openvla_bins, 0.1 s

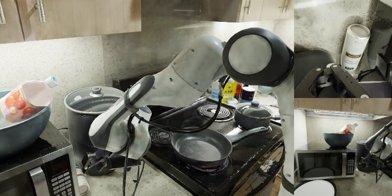R -210 272 819, -58 71 40, -66 -12 -74, 61. Camera 619, 0 -92 -39

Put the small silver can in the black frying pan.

127 130 130 126 128 129 177
